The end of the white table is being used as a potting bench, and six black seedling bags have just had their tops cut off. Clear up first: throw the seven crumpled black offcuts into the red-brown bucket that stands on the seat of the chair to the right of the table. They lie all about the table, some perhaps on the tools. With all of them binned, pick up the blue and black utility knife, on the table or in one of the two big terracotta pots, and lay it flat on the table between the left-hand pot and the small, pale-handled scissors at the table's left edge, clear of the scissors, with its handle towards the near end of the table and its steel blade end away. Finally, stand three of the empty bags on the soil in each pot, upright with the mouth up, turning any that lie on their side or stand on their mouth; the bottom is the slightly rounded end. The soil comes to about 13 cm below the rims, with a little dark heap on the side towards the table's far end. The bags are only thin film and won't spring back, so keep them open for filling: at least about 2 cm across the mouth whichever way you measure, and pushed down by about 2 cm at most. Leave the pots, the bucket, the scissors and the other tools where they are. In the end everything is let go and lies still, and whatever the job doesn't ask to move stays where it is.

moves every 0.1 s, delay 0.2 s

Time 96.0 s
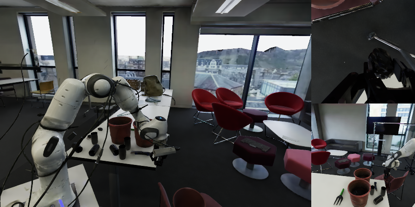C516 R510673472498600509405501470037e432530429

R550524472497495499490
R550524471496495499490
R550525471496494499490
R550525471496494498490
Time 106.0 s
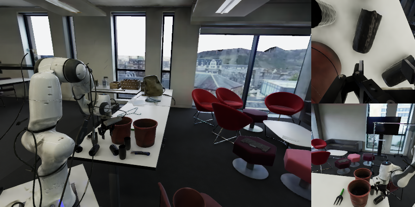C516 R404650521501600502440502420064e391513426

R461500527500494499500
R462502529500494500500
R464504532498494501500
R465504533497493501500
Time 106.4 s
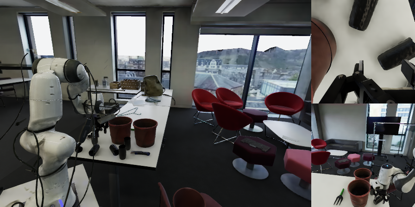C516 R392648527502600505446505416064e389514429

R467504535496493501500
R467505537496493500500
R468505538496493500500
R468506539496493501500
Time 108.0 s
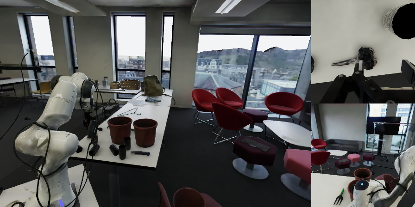C516 R354656568500600501471501404064e384540462

R494519514498494500500
R496517510498494500500
R497514508498495500500
R497512507498495499500
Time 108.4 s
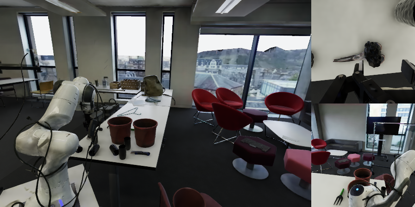C516 R351662572499600500473500404064e383547467

R498510507498495499500
R498510506498495499500
R498510506498495499500
R499509504498496499500
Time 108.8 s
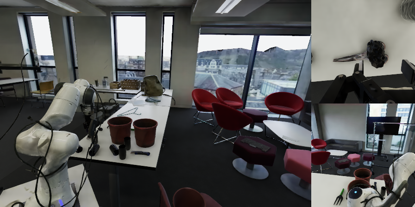C516 R350665574499600500474500403064e383550468

R500506503498496499500
R501504502498496499500
R502502502498496499500
R502501501498496499500
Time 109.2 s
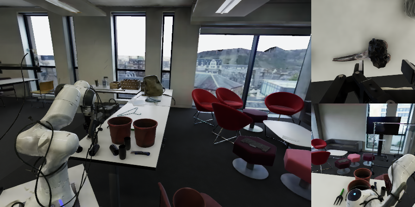C516 R350667575499600500475500403064e382552469

R502501500498496499500
R502501501499497499500
R501501501
hold
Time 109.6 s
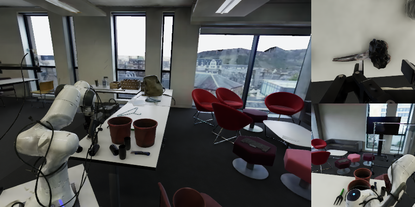C516 R350667575500600499477499403064e382553470

hold
hold
hold
hold
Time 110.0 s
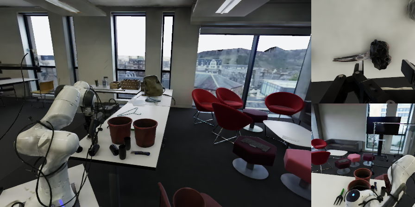C516 R350667575500600499478499402064e381554470

R499510500500498501500
R498519501500496501500
R498523502500495500500
R498524504501496500500
R498521505
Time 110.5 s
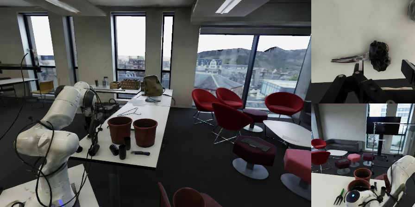C516 R350670574500600497481498402064e381555471

R498518506
R499514506
R500512506
R500510506
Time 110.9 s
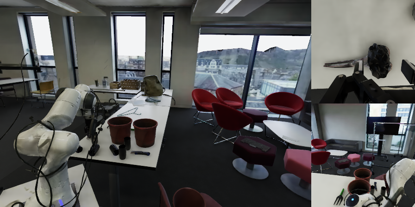C516 R350676574500600496483496402064e381558472

R500509506
R500509505503499500500
R500508505503499500500
R500506505503500500500
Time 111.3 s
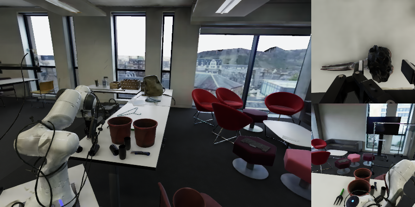C516 R350679574500600496483496402064e381560473

R500504506503500500500
R500502506503500500500
R500501506503500500460
R500501506503500500460
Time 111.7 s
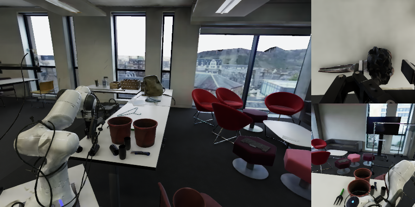C516 R350680573500600496483496402064e381560473

R500501505503500500460
R501501503502500500460
R501501501501500500460
R501501499500500500463
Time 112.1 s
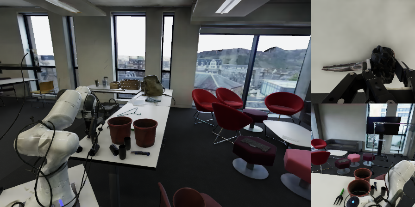C516 R350680575500600498484498401038e381561473

R501501498500501500463
R501501498500501500463
hold
R501501498
R500500498
R500500498
R500500498
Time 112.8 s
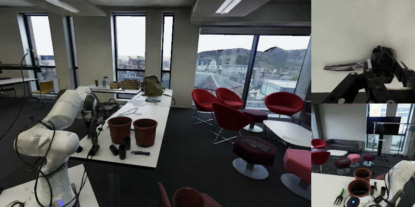C516 R350680576500600499483499401038e381561473

R500500498
R500500498
R500500498
R500500498
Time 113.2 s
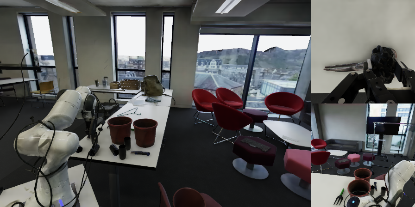C516 R350680575500600499483499401038e381560473

R500500498
R500500498
R500500498
R500500498
R500500498
R500500498
R500500498
hold
R503476496
R505453493
R513434486499502499490
R520420479499503499490
R529422468499505499490
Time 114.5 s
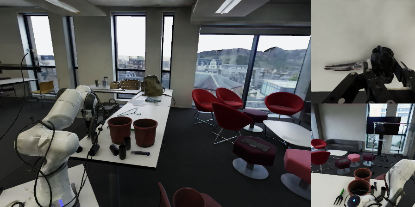C516 R351674575500600499483499402038e383555470

R534430459499506500490
R535448454499505500490
R534463453499505500490
R531473456500504501490
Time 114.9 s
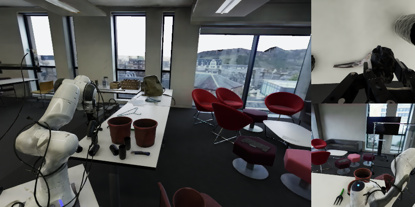C516 R361655567502600499478500402038e387540462

R528480459501503502490
R528482462502503502490
R528483464503502502490
R528483465504501502490
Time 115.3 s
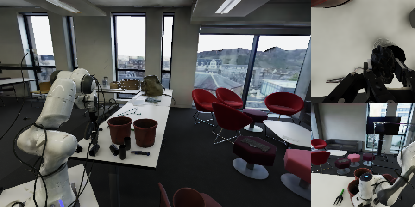C516 R372651554503600497473498404038e390529452

R528483465504501502490
R529483466504501502490
R530483467504501502490
R531483469504500502490
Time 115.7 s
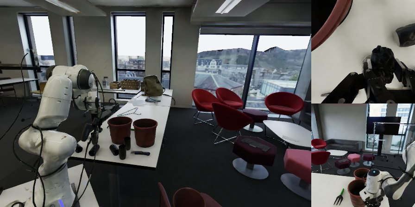C516 R382650542504600498470500405038e391522443

R531483471504500502490
R533484474504501502490
R535485476504501502490
R537486478504501502490
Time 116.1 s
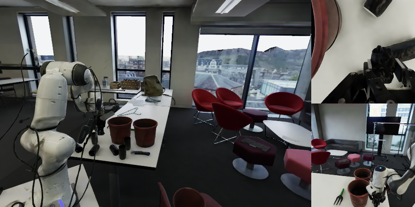C516 R392649531503600499467500406038e392516434

R540487482504501502490
R541488484504501502490
R542488487503501502490
R543489489503501502490
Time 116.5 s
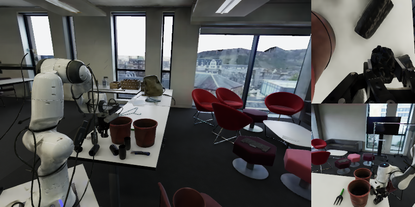C516 R404649522503600499464500407038e392513428

R543490491503501502490
R544490492503501502490
R544491492503501502490
R545491493503501502490
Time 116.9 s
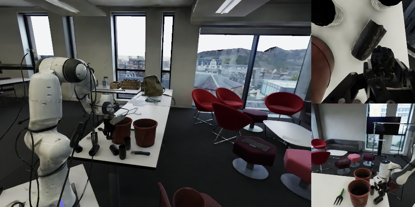C516 R417649515502600498461499408038e394512424

R545491493504501502490
R545491494504501502490
R545492493504501502490
R545492494504501501490
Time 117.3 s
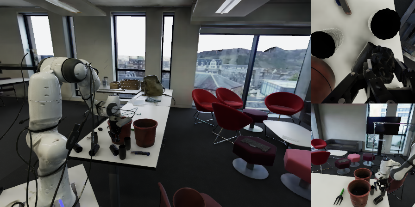C516 R430650508501600497458498409038e396512423

R546493494504501501490
R546494494504501501490
R547496494504501502490
R547499494503501502490
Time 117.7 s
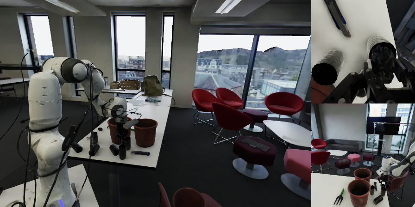C516 R443651502501600497456498410038e399512421

R548502494503501501490
R548505495503501501490
R549507497504501501490
R550509497504501501490
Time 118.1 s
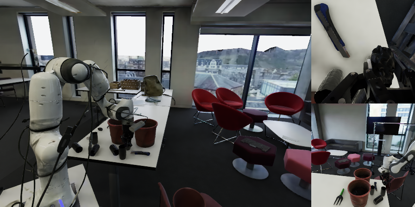C516 R455652494500600497453497412038e402513421

R551510497504501501490
R552511497503501500490
R552511497503501500490
R553512497503501500490
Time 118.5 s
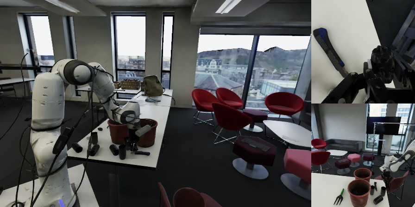C516 R466656487499600497450497413038e407514422

R553513496503501500490
R555513495503501500490
R555514495503501500490
R555514495503501499490
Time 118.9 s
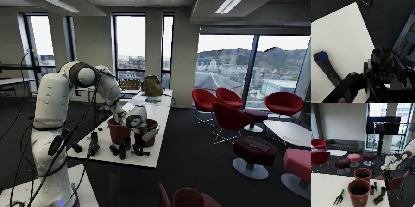C516 R478661481499600496447496415038e414517423

R556514495503501499490
R555515495503501499490
R556515494503501499490
R557515494504501499490
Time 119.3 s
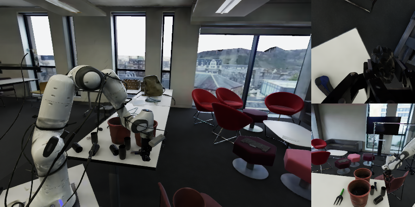C516 R489666474499600496445496417038e421521424

R557515493504501499490
R558516493503501499490
R559516492503501499490
R558517493503501499490
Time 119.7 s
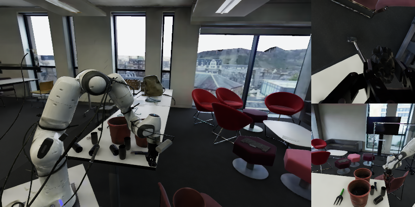C516 R500671467498600497442496418038e428526424

R558517492
R559517491503501499490
R559517491
R559518490502501499490
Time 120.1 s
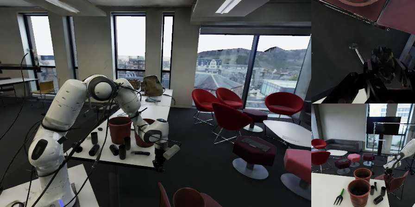C516 R512677461498600497440497420038e436532424

R558518490
R557518490502501500490
R556518490
R557518489502501500490
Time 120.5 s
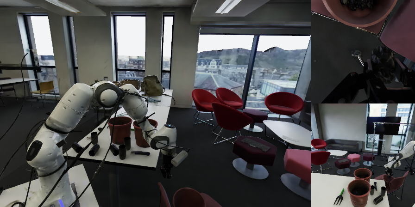C516 R525683454500600498437498422038e444539422

R557518489
R556519489502501500490
R556520489
R556521489502501500490
